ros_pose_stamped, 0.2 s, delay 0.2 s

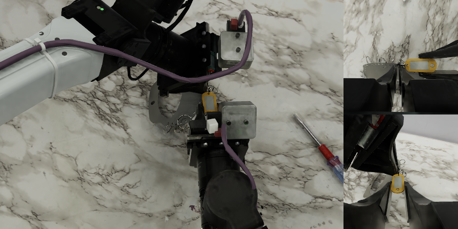R 411 40 117, 91 40 -5, 40 -92 -1, 20. L 452 66 107, 28 -67 -69, -93 -36 -3, 2. Camera 134 -4 755, 36 14 -92, 37 -93 0
right_pose: {position: {x: 0.4109, y: 0.0402, z: 0.1171}, orientation: {x: -0.710, y: -0.147, z: -0.673, w: 0.144}}
right_gripper: {position: 0.0204}
left_pose: {position: {x: 0.4516, y: 0.0656, z: 0.1073}, orientation: {x: 0.755, y: -0.525, z: 0.332, w: 0.210}}
left_gripper: {position: 0.0023}

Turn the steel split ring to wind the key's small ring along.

right_pose: {position: {x: 0.4054, y: 0.0454, z: 0.1051}, orientation: {x: -0.717, y: -0.162, z: -0.662, w: 0.147}}
right_gripper: {position: 0.0000}
left_pose: {position: {x: 0.4529, y: 0.0660, z: 0.0993}, orientation: {x: 0.756, y: -0.528, z: 0.327, w: 0.207}}
left_gripper: {position: 0.0000}
